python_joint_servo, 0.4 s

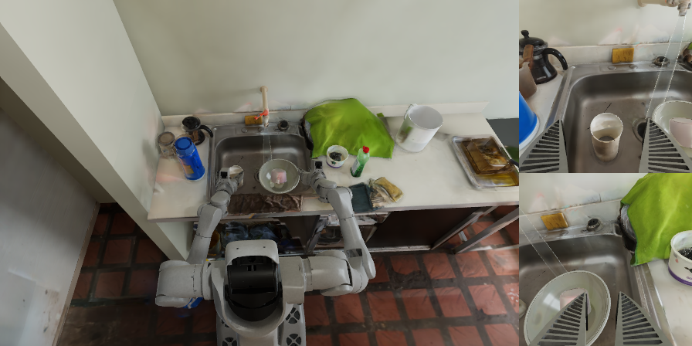R joints -46 -33 1 -114 65 -60 -28, 632 -280 104, 76 10 -64, 1 -99 -15, 44. L joints 49 9 16 -120 -25 59 26, 638 106 113, 85 -8 -52, -10 -99 0, 116. Camera -199 -24 1342, 56 -1 -83, -5 -100 -2
right.servo_j([-0.810, -0.574, 0.022, -1.981, 1.127, -1.044, -0.493])
right.gripper.move(0.044)
left.servo_j([0.854, 0.153, 0.274, -2.103, -0.437, 1.023, 0.455])
left.gripper.move(0.116)

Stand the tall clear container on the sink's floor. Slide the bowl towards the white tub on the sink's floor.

right.servo_j([-0.817, -0.577, 0.027, -1.986, 1.135, -1.044, -0.489])
right.gripper.move(0.045)
left.servo_j([0.859, 0.151, 0.272, -2.107, -0.441, 1.027, 0.459])
left.gripper.move(0.118)
